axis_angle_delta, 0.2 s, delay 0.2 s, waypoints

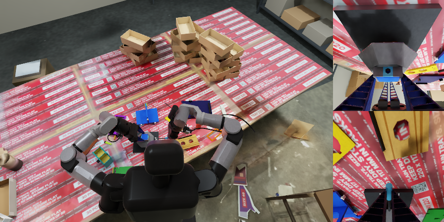R 351 -56 66, 1 22 -98, -100 4 0, 11. L 359 105 86, -4 -57 -82, 100 -5 -2, 48. Camera -200 -37 1220, 55 -1 -83, -6 -100 -3

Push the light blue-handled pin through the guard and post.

right position: 0.0 0.0 0.0; rotation: -0.29 -0.27 -0.92 0.2; gripper: 0.0
left position: 0.0 0.0 -1.1; rotation: -0.29 -0.46 0.84 0.1; gripper: 0.5
